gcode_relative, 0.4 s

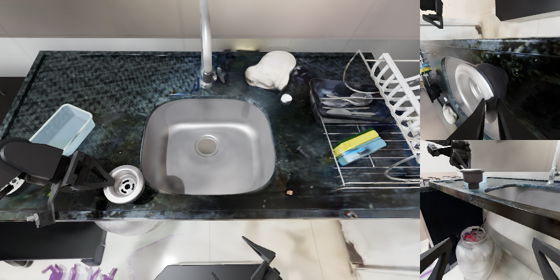R 227 -2 -8, 71 70 1, 70 -71 0, 99. L 381 277 73, -5 -68 -73, 7 73 -68, 15. Camera 235 54 553, 46 -2 -89, -1 -100 1

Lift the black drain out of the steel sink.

T2 G91 G1 X0.4 Y-0.2 Z0.5 A0.0 B0.0 C0.0 S0.0
